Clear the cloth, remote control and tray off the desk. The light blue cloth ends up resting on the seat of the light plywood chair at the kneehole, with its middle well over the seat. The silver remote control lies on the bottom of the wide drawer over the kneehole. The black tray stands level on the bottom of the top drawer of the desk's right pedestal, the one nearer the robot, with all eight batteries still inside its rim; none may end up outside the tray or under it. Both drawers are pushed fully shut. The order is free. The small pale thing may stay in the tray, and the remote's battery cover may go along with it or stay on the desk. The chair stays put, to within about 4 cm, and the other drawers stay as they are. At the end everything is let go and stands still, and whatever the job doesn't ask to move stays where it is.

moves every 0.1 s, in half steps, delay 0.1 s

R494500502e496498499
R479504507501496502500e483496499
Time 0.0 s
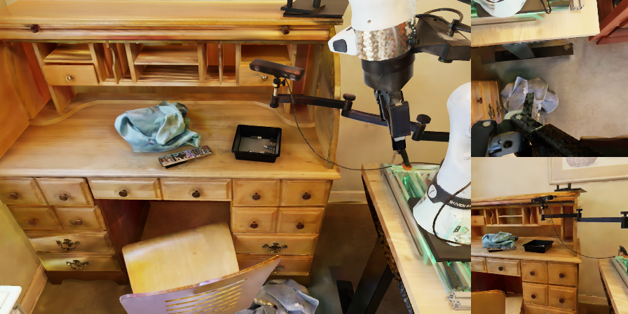C540 R571595373533594497488501401088e662527402

R454508515501492502500e462492500
R430514525501488502500e439488501
R410522532501484502500e420488501
R393530540501480504500e410492501
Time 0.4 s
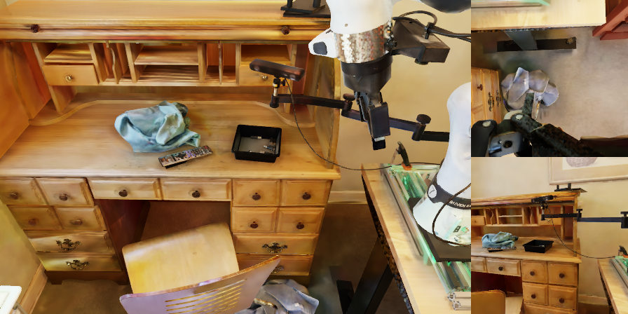C540 R560597377531595499495501400088e654525402

R381540548502476506500e397498501
R368550559504472505500e386506500
R358564568508470504500e374516500
R354580574509468501500e364528497
